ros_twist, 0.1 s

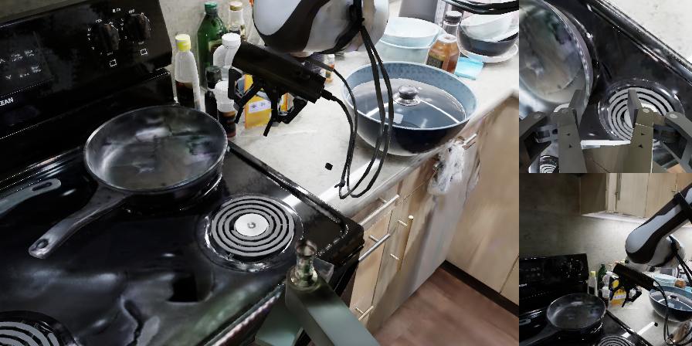R 660 134 193, 27 20 -94, -74 -58 -34, 51. Camera 82 571 667, 61 -48 -63, -62 -79 0

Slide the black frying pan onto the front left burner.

twist: {linear: {x: 0.019, y: 0.044, z: -0.046}, angular: {x: -0.01, y: -0.02, z: 0.02}}
gripper: {position: 0.051}
